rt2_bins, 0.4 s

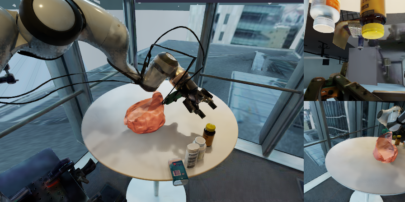R 696 -239 169, -8 -86 -50, 100 -10 0, 88. Camera 163 -391 548, 63 56 -53, 66 -75 -1

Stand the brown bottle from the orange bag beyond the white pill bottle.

0 128 128 128 128 128 128 0
